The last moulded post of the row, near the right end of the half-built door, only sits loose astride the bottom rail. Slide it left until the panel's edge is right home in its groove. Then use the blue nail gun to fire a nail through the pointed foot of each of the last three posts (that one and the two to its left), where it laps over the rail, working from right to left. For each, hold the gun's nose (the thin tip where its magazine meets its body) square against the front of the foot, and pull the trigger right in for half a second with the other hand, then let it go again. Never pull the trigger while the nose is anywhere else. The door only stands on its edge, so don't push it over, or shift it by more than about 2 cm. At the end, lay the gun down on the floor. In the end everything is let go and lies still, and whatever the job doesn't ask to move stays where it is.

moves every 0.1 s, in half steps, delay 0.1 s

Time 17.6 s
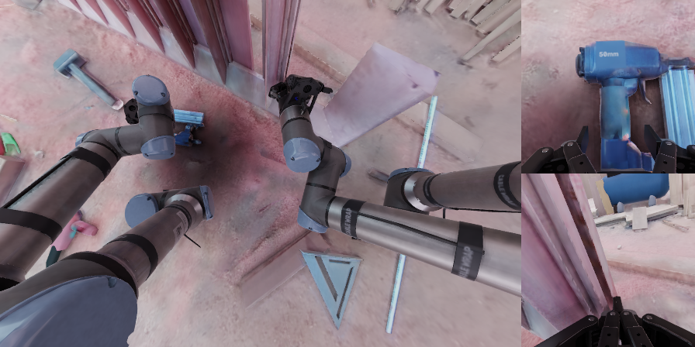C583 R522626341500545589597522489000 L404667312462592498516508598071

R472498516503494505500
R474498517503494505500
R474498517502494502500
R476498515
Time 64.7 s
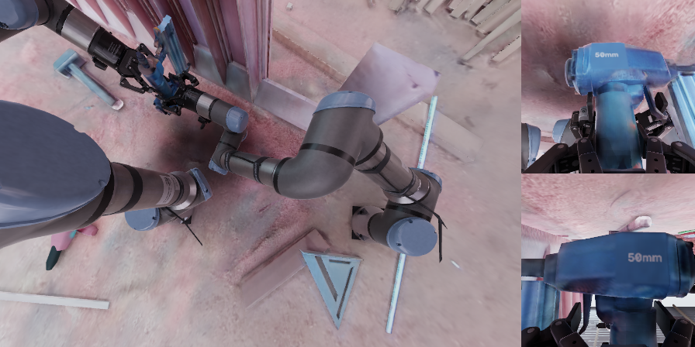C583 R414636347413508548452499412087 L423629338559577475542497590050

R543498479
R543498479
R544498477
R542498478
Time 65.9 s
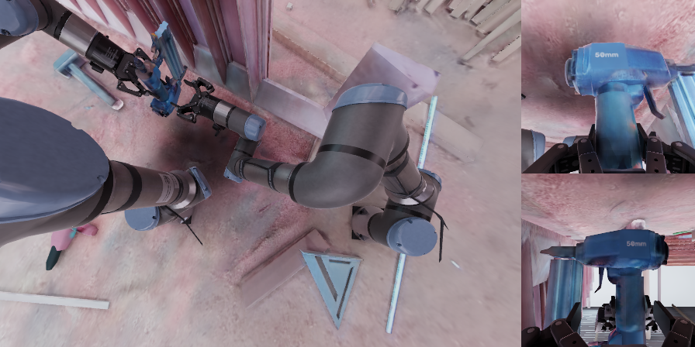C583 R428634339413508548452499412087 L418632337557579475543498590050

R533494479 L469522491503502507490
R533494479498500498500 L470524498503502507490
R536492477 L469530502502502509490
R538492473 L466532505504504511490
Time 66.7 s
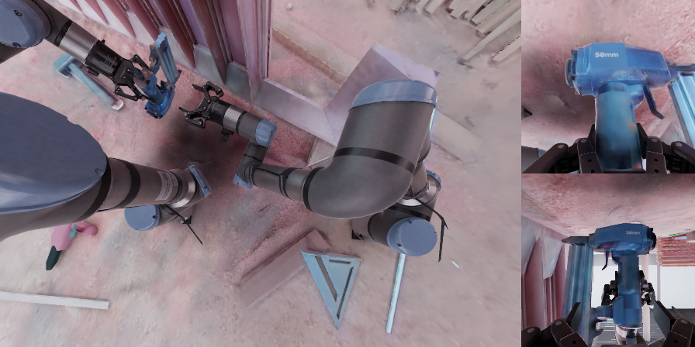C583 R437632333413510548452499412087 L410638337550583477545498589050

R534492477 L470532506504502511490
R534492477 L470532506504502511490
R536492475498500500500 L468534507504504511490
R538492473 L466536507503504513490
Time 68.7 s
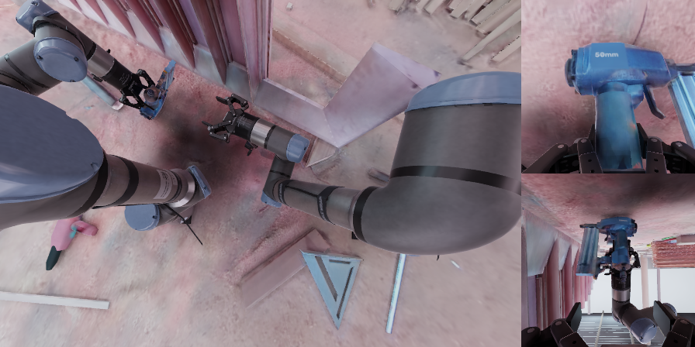C583 R458626318413514548452499412087 L396658341527595485549500587050

R541492472498500498500 L511518488507502516490
R541492472 L513518486507502516490
R541492472 L513520486509502516490
R533494479 L511518488507502514490
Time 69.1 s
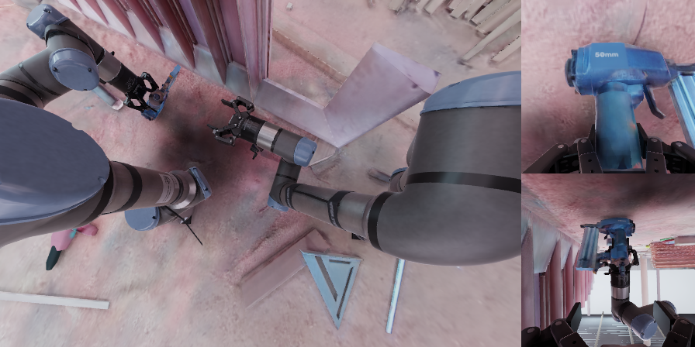C583 R463625315413515547452499412087 L398660340521597488550500587050

R524496485 L513522486509502516490
R500500500 L500500500500500500490
R500500500
L490490506
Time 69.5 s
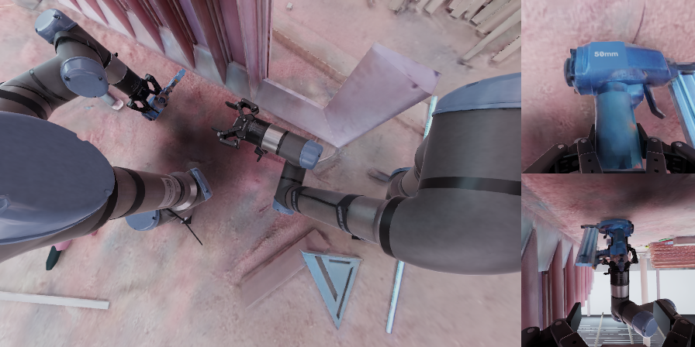C583 R466624313413515547452499412087 L399661339517598490550500586050

L490490506
L491492504
L493494503
L496498499
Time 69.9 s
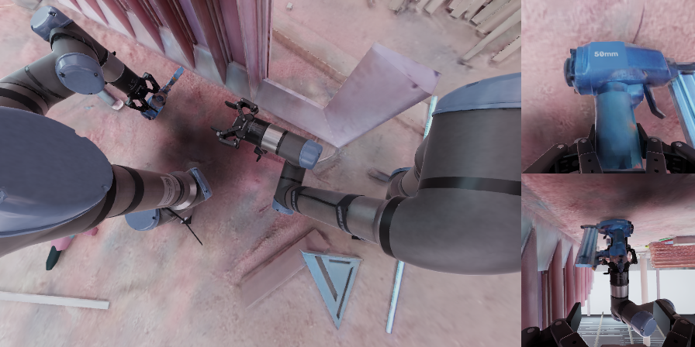C583 R465624313413515547452499412087 L398660340519598490550499587050

hold
hold
hold
hold
hold
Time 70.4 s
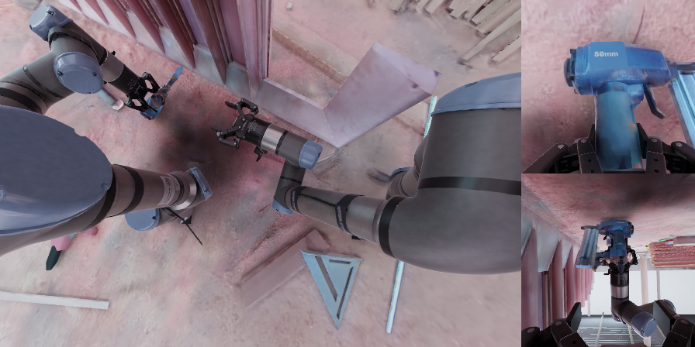C583 R465625313413515547452499412087 L398660340519598489550500587050

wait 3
L507506495506502510490
L515512489512502519490
L522518484518504529490
L527524481521504533490
L529528482521504535490
L529530482521504535490
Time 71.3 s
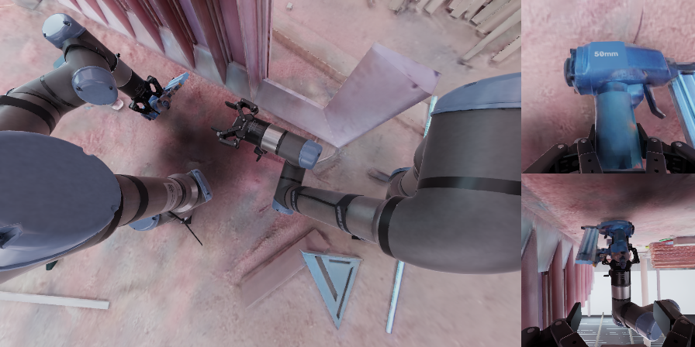C583 R465625313413516547452499412087 L400662338509599495551500586050

L524526485518502529490
L521526486517502526490
L521528486515502526490
L521532486515502526490
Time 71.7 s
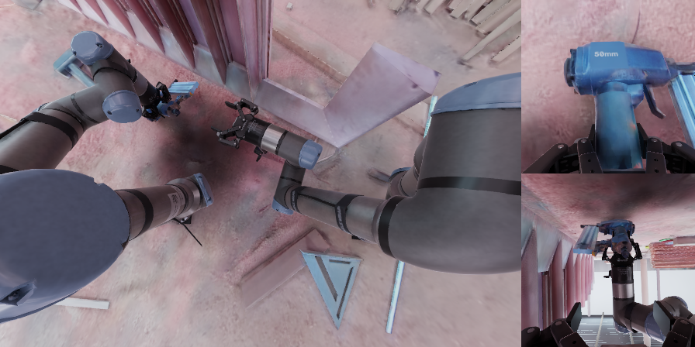C583 R465625313413516547452499412087 L403665336496600503553500585050

L519532486515502524490
L519534486513504523490
L517536485512504521490
L517536487510504521490
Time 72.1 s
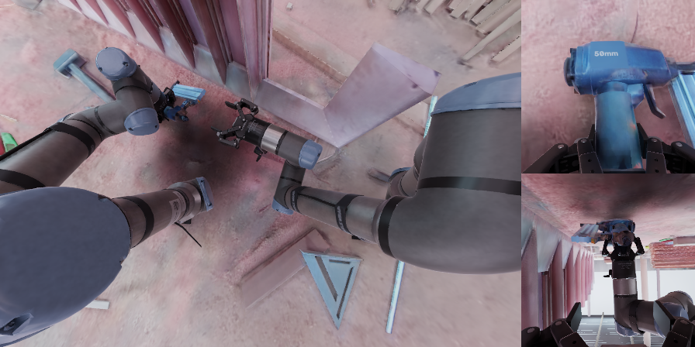C583 R465625313413516547452499412087 L405669335485599509554500584050

L515536489510502519490
L513532488509502516490
L510526492508502512490
L508524491506502511490
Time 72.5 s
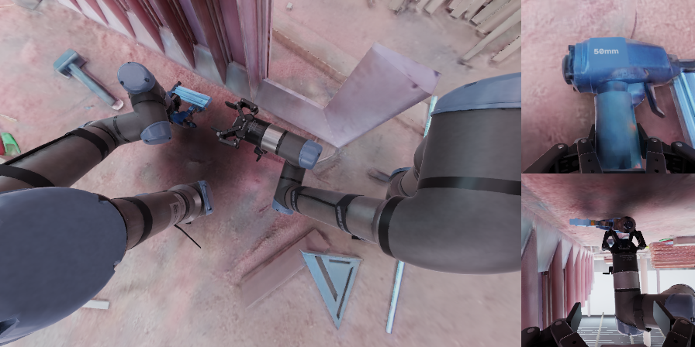C583 R465625313413515547452499412087 L406673334478597514555501584050

L506522493504502509490
L506522493504502509490
L506522493504500509490
L505520495504500509490
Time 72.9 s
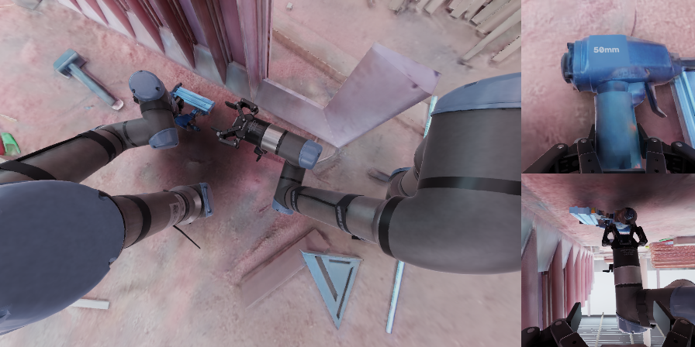C583 R465625313413515547452499412087 L407675333474595516555501583050

L505520495504500509490
L503518495505500507490
L503516495503500507490
L503516495503502507490
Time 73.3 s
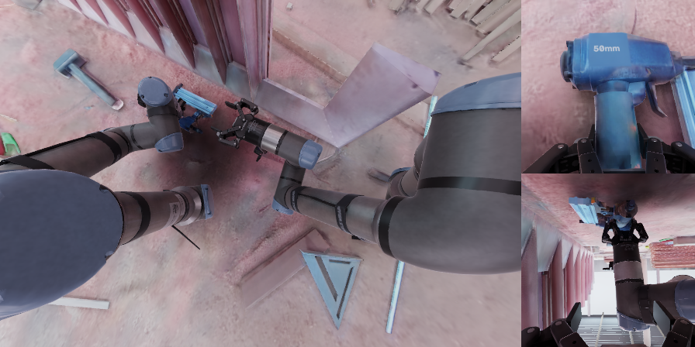C583 R465625313413515547452499412087 L408677333471594518555501583050

L503514497
L503512497
L503512497501500504490
L503510497
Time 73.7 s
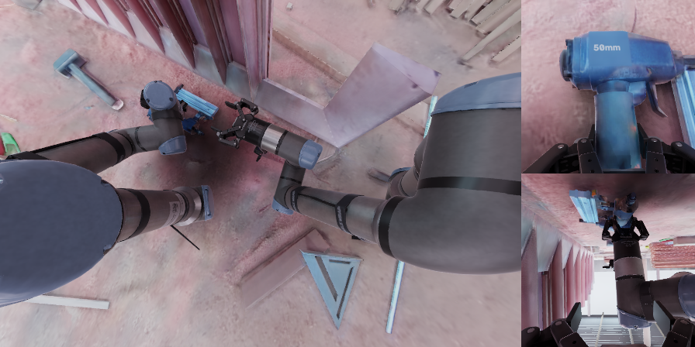C583 R465625313413515547452499412087 L408679332469593519556502583050

L503510497503500505490
L501510496
L501510496
L500510498503500505490
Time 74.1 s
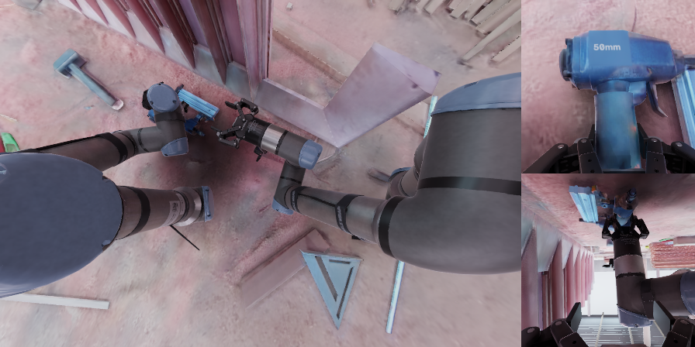C583 R465625313413515547452499412087 L408680332467592520556502583050

L500510498
L500510498
L500510498501500504490
L500510498
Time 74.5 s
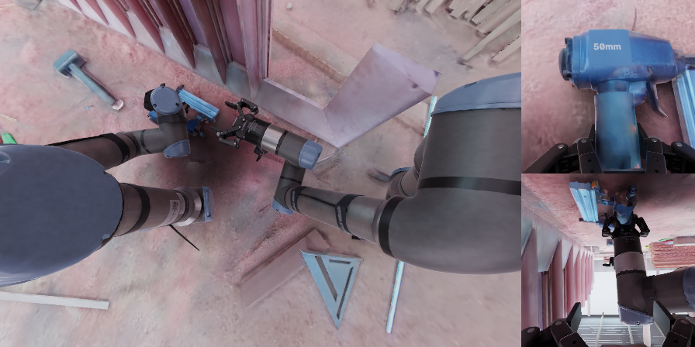C583 R465625313413515547452499412087 L408681332466592521556502583050

L501508496
L500506498
L500504498
L500504498
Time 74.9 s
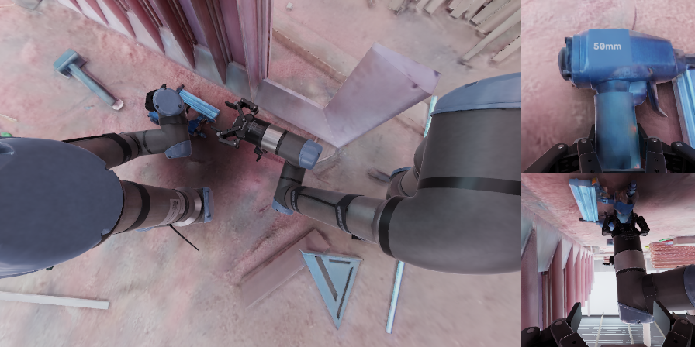C583 R465625313413515547452499412087 L408681332465591521556502583050

L501504496
L501504496
L501504496
L501504496
L501504496
L501504496
L501504496
L501504496
L501504496
L501504496
L501504496500500500525
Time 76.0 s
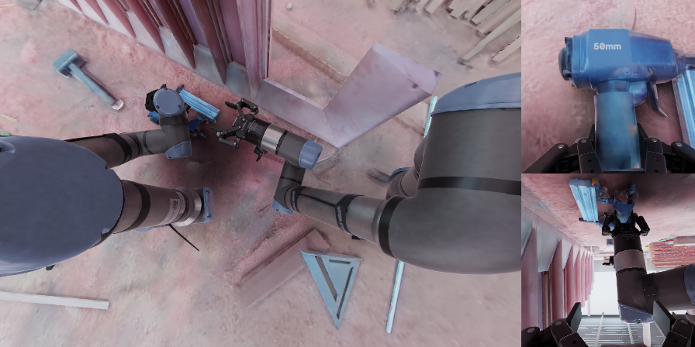C583 R465625313413515547452499412087 L408681332464591522556502583050

L501504496500500500525
L501504496500500500525
L501504496500500500525
L501504496498500500525
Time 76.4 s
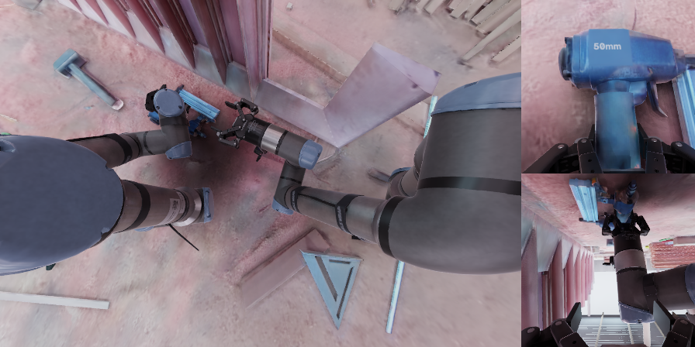C583 R465625313413515547452499412087 L408681332464591522556502583050

L502502500500500500512
L502500500
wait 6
L502488498
L505476497
L507466495
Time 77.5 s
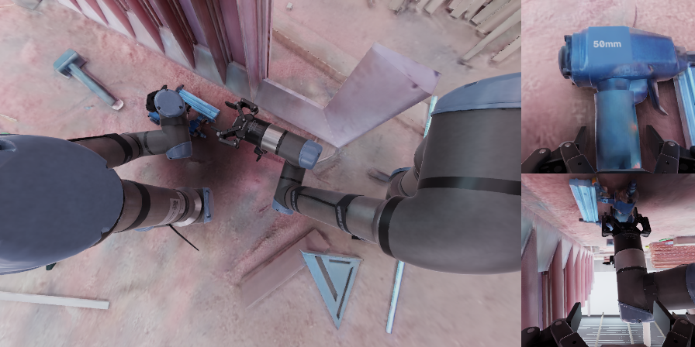C583 R465625313413515547452499412087 L409682332464591522556502583075

L510458494
L510456492
L510454492
L510460494
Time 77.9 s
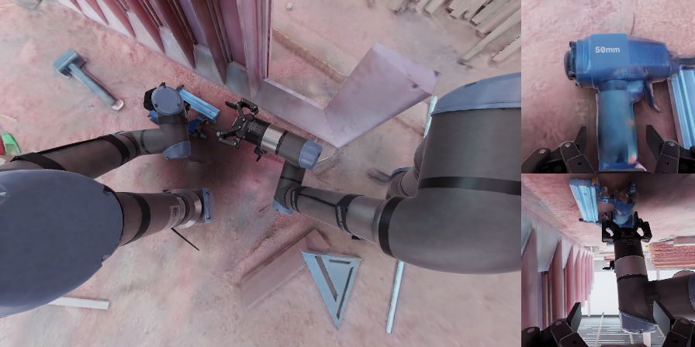C583 R465625313413515547452499412087 L410677331464591522556502583075

L505458495
L502458498
L498454500
L496452501
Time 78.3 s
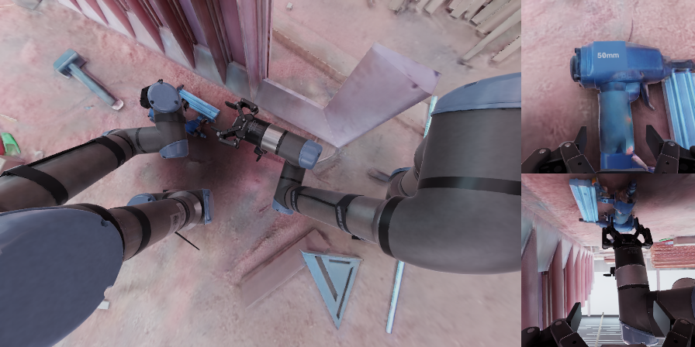C583 R465625313413515547452499412087 L410673330464591522556502583075

L496452501
L493450503
L495450503
L495456503
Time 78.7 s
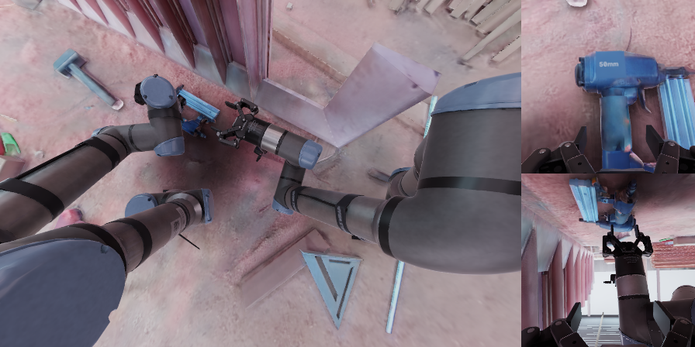C583 R465625313413515547452499412087 L410666331464591522556502583075

L498468502
L498480502
L498490500
L500496500
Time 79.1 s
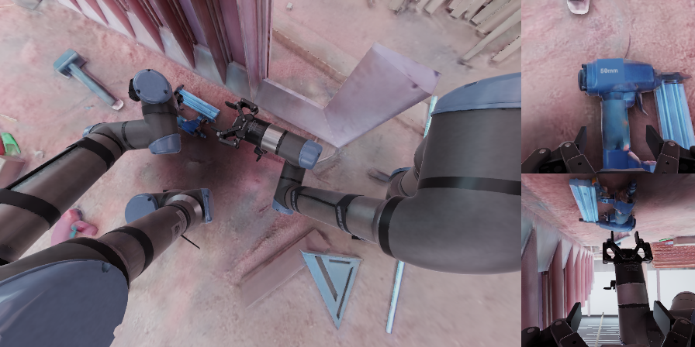C583 R465625313413515547452499412087 L409662331464591522556502583075

hold
hold
hold
hold
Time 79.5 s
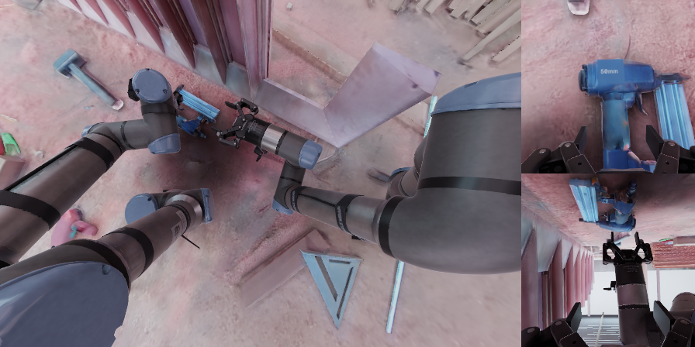C583 R465625313413515547452499412087 L409662331464591522556502583075

hold
hold
hold
hold
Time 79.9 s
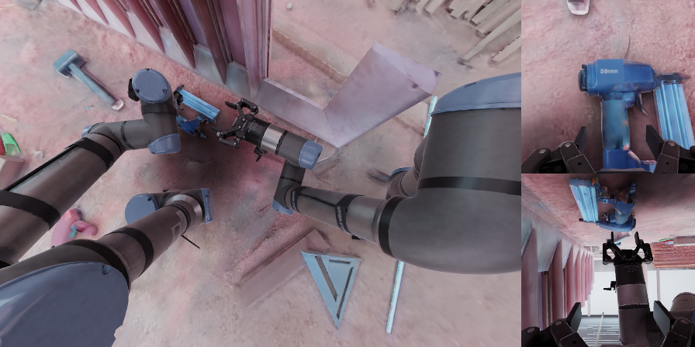C583 R465625313413515547452499412087 L409662331464591522556502583075

hold
hold
hold
hold
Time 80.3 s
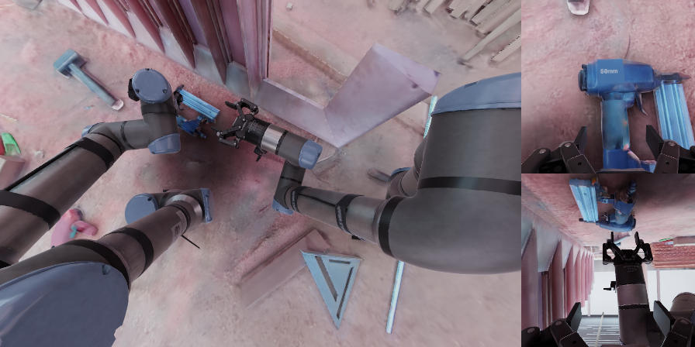C583 R465625313413515547452499412087 L409662331464591522556502583075

done
